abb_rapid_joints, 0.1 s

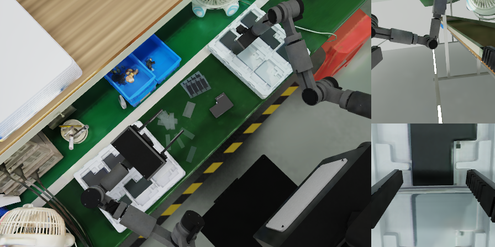R joints 143 -94 -66 -64 -17 97 -19, 559 -370 61, 27 0 -96, -1 -100 0, 55. L joints -122 -109 67 -75 -65 105 -93, 476 75 248, 3 -100 1, 99 3 12, 87. Camera 268 208 1187, 18 -17 -97, -70 -72 0
T_ROB_R: MoveAbsJ [142.5,-93.7,-66.0,-63.7,-17.4,96.5,-19.2], vmax, fine, tool0;
T_ROB_R: g_MoveTo 55.4;
T_ROB_L: MoveAbsJ [-122.4,-108.9,66.8,-75.1,-65.2,104.6,-92.8], vmax, fine, tool0;
T_ROB_L: g_MoveTo 86.5;

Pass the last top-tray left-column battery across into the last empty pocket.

T_ROB_R: MoveAbsJ [141.7,-93.8,-66.0,-63.4,-17.2,95.5,-19.3], vmax, fine, tool0;
T_ROB_R: g_MoveTo 54.2;
T_ROB_L: MoveAbsJ [-123.7,-109.2,71.6,-81.2,-59.0,106.2,-97.2], vmax, fine, tool0;
T_ROB_L: g_MoveTo 86.3;
